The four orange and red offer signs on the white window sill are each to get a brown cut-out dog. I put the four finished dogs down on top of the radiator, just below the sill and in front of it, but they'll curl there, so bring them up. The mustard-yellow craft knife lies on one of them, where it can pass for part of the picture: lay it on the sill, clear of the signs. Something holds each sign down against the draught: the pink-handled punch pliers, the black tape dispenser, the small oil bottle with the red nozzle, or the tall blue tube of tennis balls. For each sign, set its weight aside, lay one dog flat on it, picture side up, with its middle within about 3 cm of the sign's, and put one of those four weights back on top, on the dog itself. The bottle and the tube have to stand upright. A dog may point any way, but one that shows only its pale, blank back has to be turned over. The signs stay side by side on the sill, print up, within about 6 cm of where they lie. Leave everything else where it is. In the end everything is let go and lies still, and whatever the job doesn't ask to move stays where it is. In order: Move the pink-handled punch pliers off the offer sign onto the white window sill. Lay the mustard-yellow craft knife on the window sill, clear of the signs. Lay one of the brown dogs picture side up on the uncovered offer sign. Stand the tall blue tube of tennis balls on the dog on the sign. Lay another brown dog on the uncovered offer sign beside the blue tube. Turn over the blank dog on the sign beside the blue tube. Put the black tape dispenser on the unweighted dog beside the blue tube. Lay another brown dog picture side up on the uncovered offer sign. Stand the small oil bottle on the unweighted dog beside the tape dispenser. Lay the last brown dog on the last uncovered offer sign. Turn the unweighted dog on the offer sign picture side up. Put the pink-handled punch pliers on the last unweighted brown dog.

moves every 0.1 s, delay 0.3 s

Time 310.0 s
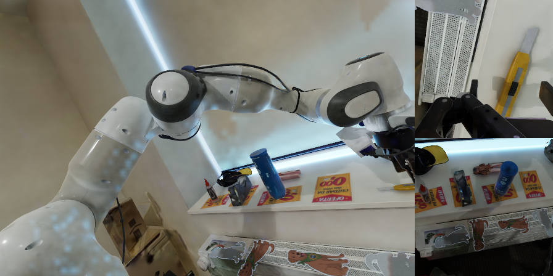C502 R603590360506599512542487590074e488479350

R411526509494457498500
R417533507494457498500
R422538507495456497500
R427543508495456497500
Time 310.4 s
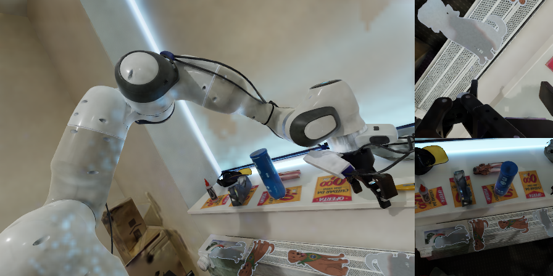C502 R576595364501600509500491600074e479463352

R430546508495456497500
R435549508496458498500
R439553507496459498500
R455552505497468498500
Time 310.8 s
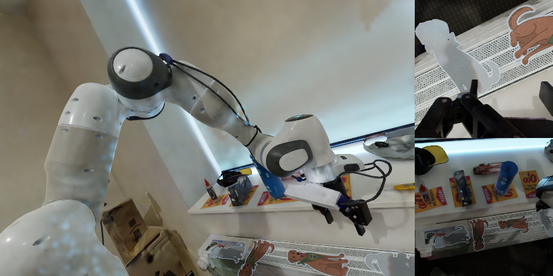C502 R554609367499600505456495590074e476460353

R469551504498477497500
R485535504499486497500
R496520503500492497500
R502508504501495498500
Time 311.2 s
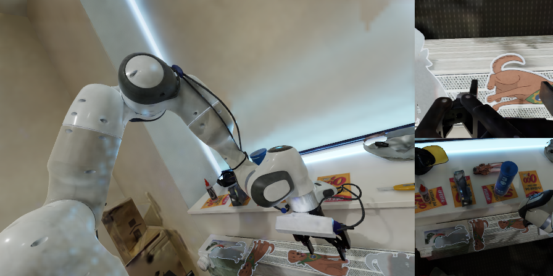C502 R534625368497600500424498566074e478463355

R505500505501497498500
R505499505502498498500
R503500505501498498500
R502500504
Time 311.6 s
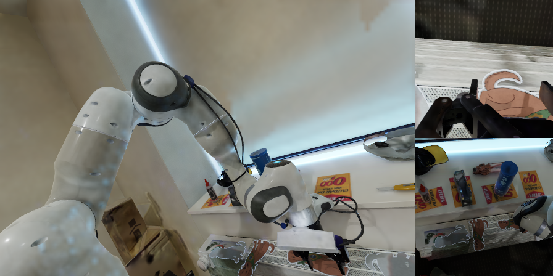C502 R532631368498600498421499562074e480468356

R501500503
R499501502
R498501501
R498501500
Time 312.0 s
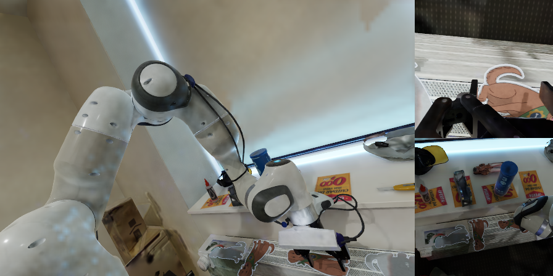C502 R533630369499600499420500560074e481468355

R498501499
R498501499
R498501499
hold
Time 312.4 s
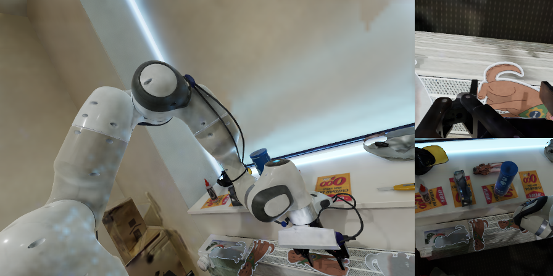C502 R534630370500600500420500560074e481468355

hold
hold
hold
hold
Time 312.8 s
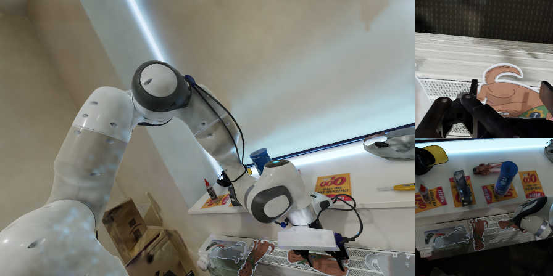C502 R533631369500600500420500560074e481468355

R500512500
R500523499
R500530500
R502532501
R505527502
R507521503
R507515503
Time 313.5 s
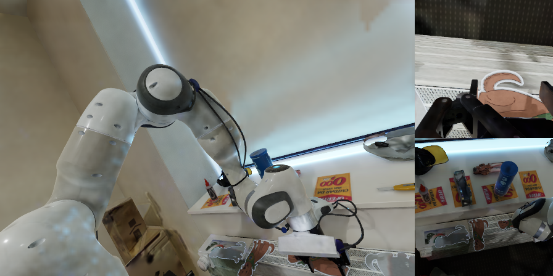C502 R531636368500600499420501560074e483472356

R507512503
R506508502
R506506502
R505504502
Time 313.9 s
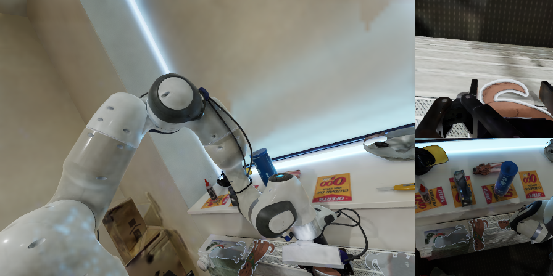C502 R531641369500600499420501560074e485476357

R505502502
R505502502
R505502502
R504502501
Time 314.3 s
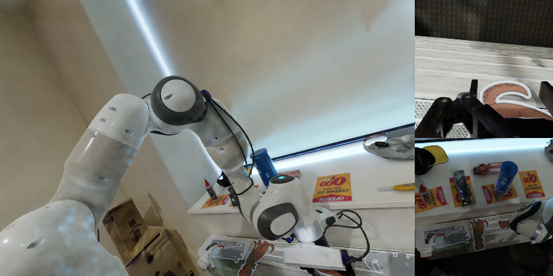C502 R532643369500600499420501560074e485478357

R502502501
hold
hold
hold
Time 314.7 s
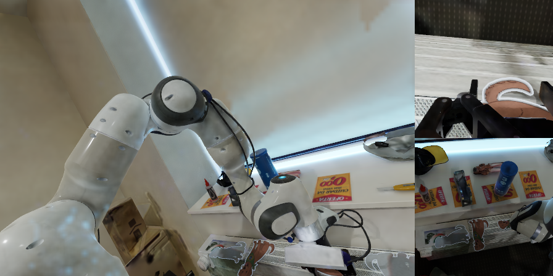C502 R533643369500600499420501560074e486478356

hold
hold
R499499500500499501460
R499499500500499501460
R499499500500499500460
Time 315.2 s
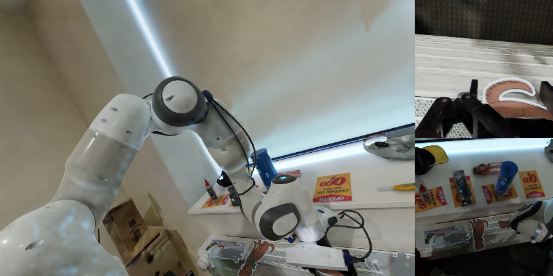C502 R533643369500600499420501560074e486479356

R499499500500499500460
R499499500500499500460
R499499500500499500460
hold
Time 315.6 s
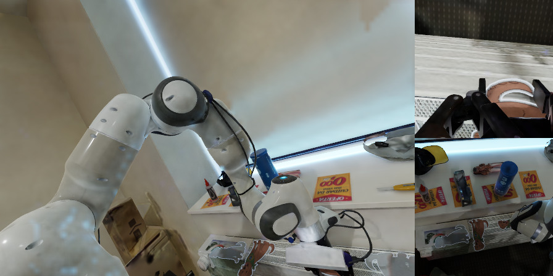C502 R533643369500600499420500560057e486478356

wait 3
R496486497
R494473494
R494450492501493500490
R495429490500487500490
R495413488500482501490
R494405487500479501490
